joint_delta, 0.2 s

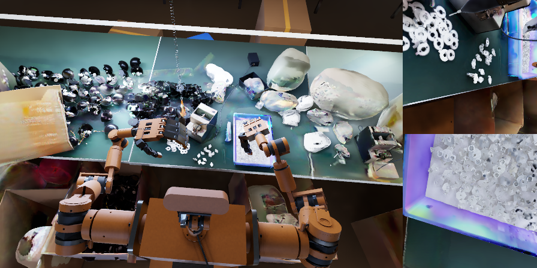R joints 140 -72 -118 -87 16 71 -5, 548 -303 87, -57 -34 -75, -67 72 18, 114, tips -130 -32 146, -220 -153 95, -203 -193 102, -175 -220 94. L joints -119 -75 -90 50 -122 -103 -84, 448 200 173, -14 -24 -96, 70 -71 7, 111, tips -133 43 140, -206 169 111, -180 198 110, -149 222 100. Camera -100 -12 1269, 52 2 -86, 8 -100 2

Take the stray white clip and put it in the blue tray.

R518495504498503530491500t500500500i495495505m499499501r500500500 L500500500500500500500499t500501500i500500499m499500499r500500500
